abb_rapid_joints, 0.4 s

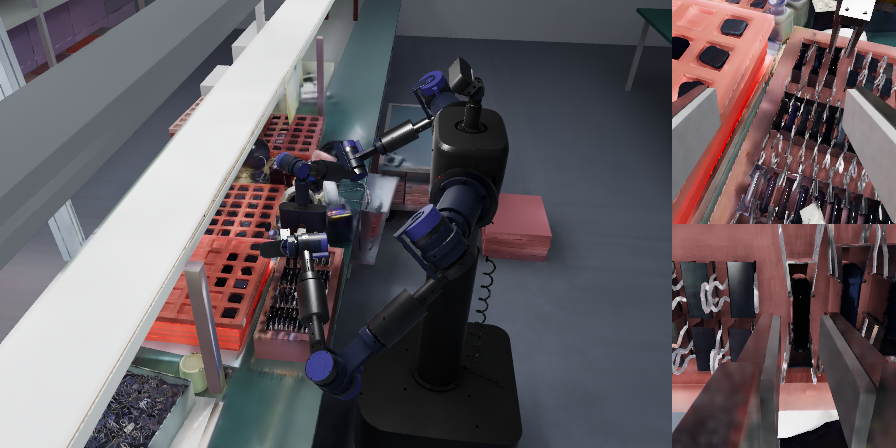R joints 149 -86 -126 -71 39 117 -37, 452 -85 38, 0 0 -100, 100 1 0, 16. L joints 47 52 -40 -114 -58 54 -2, 471 111 172, 24 -75 -61, -95 -31 0, 54. Camera 108 1551 1277, 12 -82 -56, -99 -14 0
T_ROB_R: MoveAbsJ [149.5,-85.5,-125.8,-71.3,38.6,116.9,-37.4], vmax, fine, tool0;
T_ROB_R: g_MoveTo 16.2;
T_ROB_L: MoveAbsJ [47.1,51.9,-39.8,-113.9,-57.9,54.2,-1.9], vmax, fine, tool0;
T_ROB_L: g_MoveTo 53.7;

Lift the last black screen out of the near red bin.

T_ROB_R: MoveAbsJ [148.2,-85.8,-125.1,-70.3,36.8,115.7,-39.5], vmax, fine, tool0;
T_ROB_R: g_MoveTo 15.1;
T_ROB_L: MoveAbsJ [47.2,52.8,-41.0,-113.5,-58.0,55.8,-1.5], vmax, fine, tool0;
T_ROB_L: g_MoveTo 51.9;
